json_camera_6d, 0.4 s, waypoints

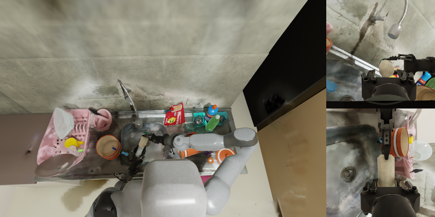R -129 207 1162, -78 0 63, -53 -55 -65, 48. L -152 267 1130, 33 -83 44, 78 -1 -62, 72. Camera 1378, 1 -47 -88
{"right": {"position": [-0.129, 0.207, 1.162], "rotation": [-0.343, 0.837, -0.426, -0.529, -0.547, -0.648], "gripper": 0.048}, "left": {"position": [-0.152, 0.267, 1.130], "rotation": [-0.524, -0.551, -0.649, 0.784, -0.014, -0.621], "gripper": 0.072}}

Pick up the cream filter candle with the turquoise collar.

{"right": {"position": [-0.128, 0.207, 1.162], "rotation": [-0.344, 0.834, -0.431, -0.529, -0.551, -0.645], "gripper": 0.037}, "left": {"position": [-0.143, 0.248, 1.139], "rotation": [-0.525, -0.548, -0.652, 0.784, -0.013, -0.620], "gripper": 0.069}}
